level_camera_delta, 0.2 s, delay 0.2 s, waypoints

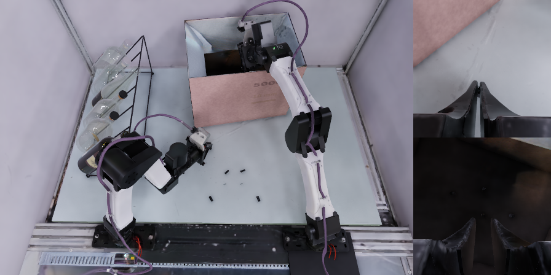R 122 769 769, -31 65 69, 91 0 41, 19. L -15 912 511, 64 21 74, 76 0 -65, 3. Camera 954, -2 86 51, 100 3 0

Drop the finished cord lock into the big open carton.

R500500500499500500501 L501494501503500497497
